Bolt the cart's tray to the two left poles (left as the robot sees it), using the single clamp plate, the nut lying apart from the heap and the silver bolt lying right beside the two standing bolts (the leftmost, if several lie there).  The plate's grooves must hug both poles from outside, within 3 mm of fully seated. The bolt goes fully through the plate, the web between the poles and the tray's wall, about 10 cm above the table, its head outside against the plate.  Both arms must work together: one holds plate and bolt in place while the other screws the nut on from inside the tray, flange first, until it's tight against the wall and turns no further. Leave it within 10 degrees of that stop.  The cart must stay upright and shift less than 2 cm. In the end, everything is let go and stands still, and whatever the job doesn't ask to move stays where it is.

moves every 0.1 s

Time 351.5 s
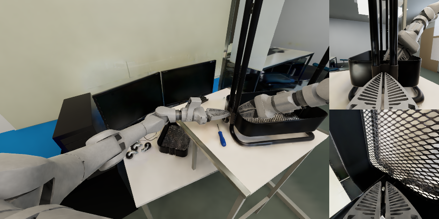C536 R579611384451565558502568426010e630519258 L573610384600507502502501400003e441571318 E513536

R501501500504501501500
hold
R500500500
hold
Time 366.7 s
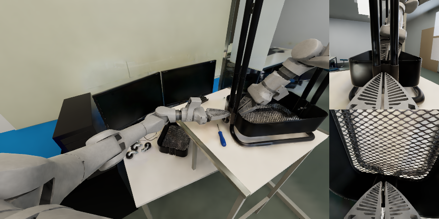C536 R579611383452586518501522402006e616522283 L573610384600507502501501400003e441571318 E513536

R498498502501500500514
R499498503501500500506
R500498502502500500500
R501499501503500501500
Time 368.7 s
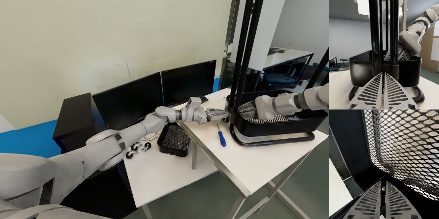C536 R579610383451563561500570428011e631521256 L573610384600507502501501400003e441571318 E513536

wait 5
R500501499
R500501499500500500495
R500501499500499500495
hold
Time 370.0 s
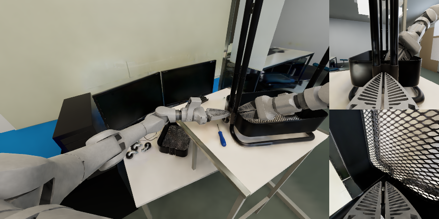C536 R579611383451564559501569427008e631520256 L573610384600507501501501400003e441571318 E513536

R499497502494500500500
R498496503491500500500
R498496504490500500500
R498496504489500500500
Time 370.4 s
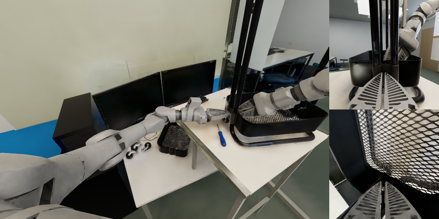C536 R579611383451572550501558418008e629518262 L573610384600507501501501400003e441571318 E513536

R498496504489500500500
R498496505489500500500e491502521
R498496506489500501500e490505522
R498497506489501501500
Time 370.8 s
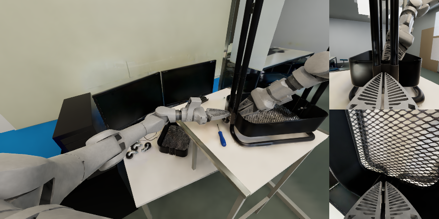C536 R579611383451580536502542409008e625518271 L573610384600507501501501400003e441571318 E513536

R498497506490500500500
R498497506490501500500
R498498506491501501500
R498498505492501501500
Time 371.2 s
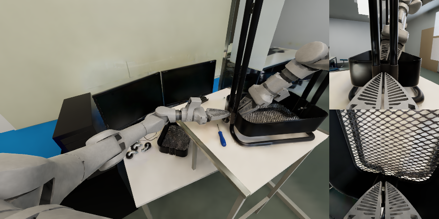C536 R579611383452584523502528404008e619520280 L573610384600507501501501400003e441571318 E513536

R498498505494501500500
R498498504496500500500
R497498504
R498498504
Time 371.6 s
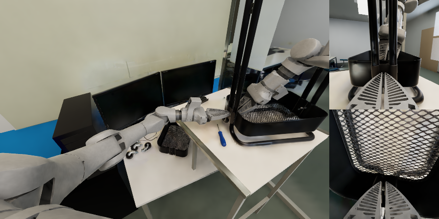C536 R579611384452586518502522403008e616523284 L573610384600507501501501400003e441571318 E513536

R498498503
R498498503
R498498503
R498498502
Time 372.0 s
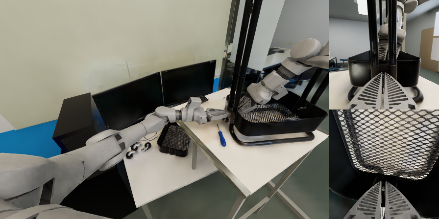C536 R579611384452586519502522403008e616523284 L573610384600507501501501400003e441571318 E513536

R498498502
R498498502
R499498501500500501504
R500498500
R501498498501500500500
R501499497502500500500
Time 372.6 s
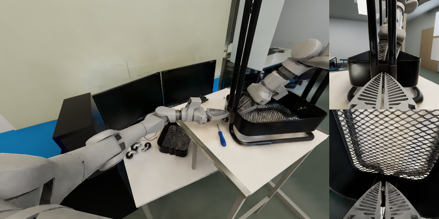C536 R579611384451585520501524403009e616522283 L573610384600507501501501400003e441571318 E513536

R502499496
R502499495501500500500e503488494
R502500495e503487494
R502499496501499499500
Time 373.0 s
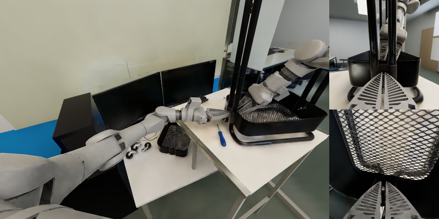C536 R579611384451584522500526403010e618519281 L573610384600507501501501400003e441571318 E513536

R501500496503499499500
R501501495504499499500
R502501494504499500500
R502502493504499500500
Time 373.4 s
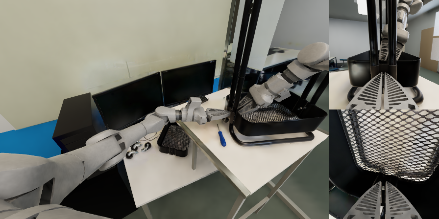C536 R579610384451582528500532405010e620517277 L573610384600507501501501400003e441571318 E513536

R502503492504499500500e507489488
R502503493e503491493
R500501495507499499500
R500502496512499499500
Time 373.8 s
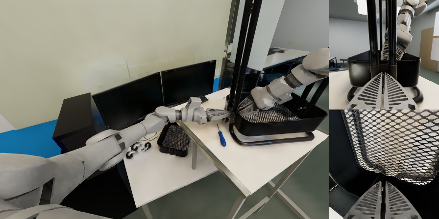C536 R579611383451579536501542409010e623514272 L573610384600507501501501400003e441571318 E513536

R500500495514499500500
R500500495515499500500e518508468
R500500495514500501500e516514469
R501501495512501502500
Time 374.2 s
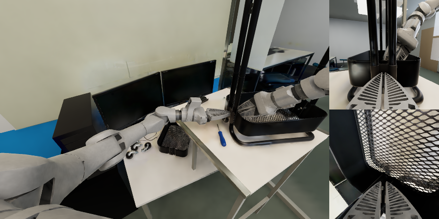C536 R579610383451570552501560420010e629516261 L573610384600507501501501400003e441571318 E513536

R500502496510500501500
R499502497508499500500
R499502497505499499500e505512486
R499503496503500499500e505512488
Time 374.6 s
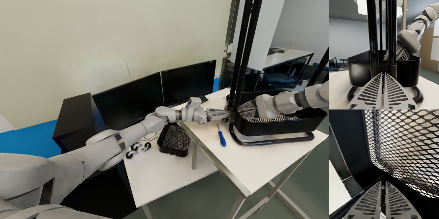C536 R579609383451563560501569428010e631519256 L573610384600507501501501400003e441571318 E513536

R499505495
R499505495
R499505495
R499505495
R499505495
R499505495
R499506495
R499506495
R499505495
R499505495
R500505496
R501504497
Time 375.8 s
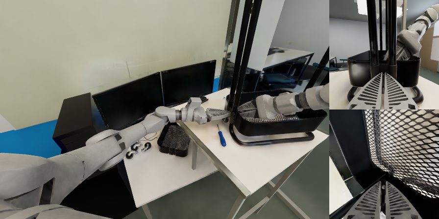C536 R579609383451562561500570429010e631521254 L573610384600507501501501400003e441571318 E513536

R502504498
R502504498
R501504499
R501504500
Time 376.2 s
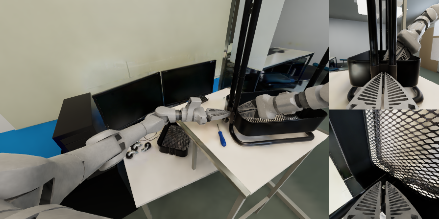C536 R579609383451562561501570429010e631521255 L573610384600507501501501400003e441571318 E513536

R502504500
R502505500
R502506500
R503506500
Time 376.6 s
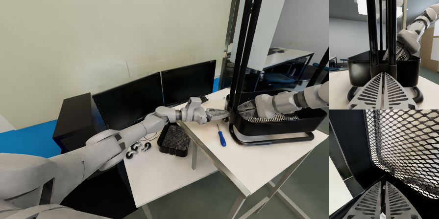C536 R579609384451563561501570428010e631521256 L573610384600507502502501400003e441571318 E513536

R503505500
R502505499
R501505499
R501505499
R500505498
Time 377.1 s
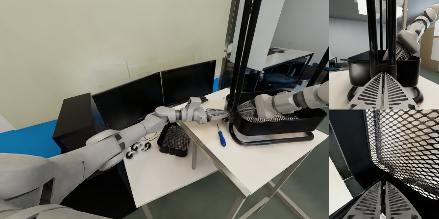C536 R579610384451563560501570428010e631521256 L573610384600507502502501400003e441571318 E513536

R500504498
R500504498
R500504498
R500504498
R500504498
R500504498
R500504498
R500504498
R500504498
R500504498
R501504497
R502503497
R503503497
R503504497
R503505497
R504505497
R504506497
